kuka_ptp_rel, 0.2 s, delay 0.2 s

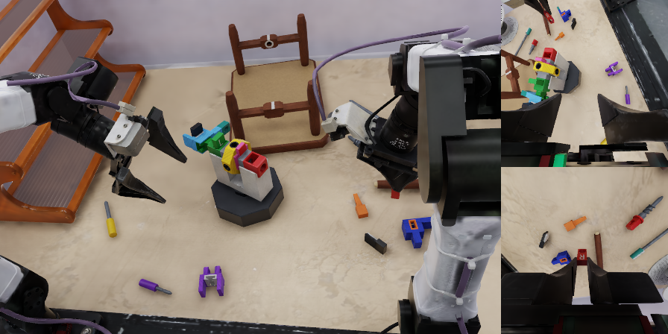R joints 1 92 62 -55 -19 -79, 286 -273 75, 7 32 -94, 99 -16 2, 20. L joints -20 79 57 -48 55 84, 224 97 152, -12 -83 -55, -93 29 -23, 77. Camera -250 -196 701, 65 21 -73, 14 -98 -16

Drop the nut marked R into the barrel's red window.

R: PTP_REL {A1 3.25, A2 1.23, A3 3.99, A4 -1.86, A5 1.02, A6 5.17}
R: GRIP(6.7)
L: GRIP(77.0)
